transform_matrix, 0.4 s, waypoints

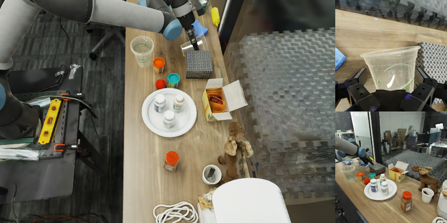R 738 318 37, 39 -40 -83, -6 -91 41, 85. Camera 535 -404 827, 6 44 -89, 100 -7 3
matrix: 0.918 -0.060 0.392 0.738 0.112 -0.909 -0.402 0.318 0.381 0.413 -0.827 0.037; gripper: 0.085

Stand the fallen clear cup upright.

matrix: 0.919 -0.047 0.392 0.740 0.124 -0.908 -0.401 0.316 0.374 0.417 -0.828 0.034
